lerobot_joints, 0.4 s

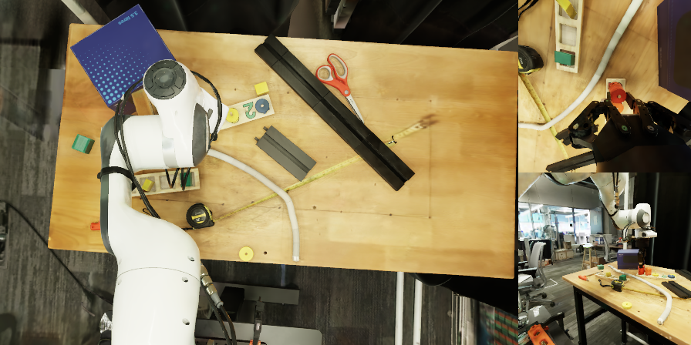R joints 9 42 0 -82 -1 124 75, 716 117 67, 0 0 -100, 91 41 0, 35. Camera 547 -51 1023, 6 1 -100, 12 -99 0
{"j1.pos": 9.4, "j2.pos": 42.0, "j3.pos": 0.0, "j4.pos": -81.7, "j5.pos": -0.6, "j6.pos": 123.6, "j7.pos": 74.6, "grip.pos": 43}

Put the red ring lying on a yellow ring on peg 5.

{"j1.pos": 9.4, "j2.pos": 42.0, "j3.pos": 0.0, "j4.pos": -81.7, "j5.pos": -0.6, "j6.pos": 123.8, "j7.pos": 74.6, "grip.pos": 64}
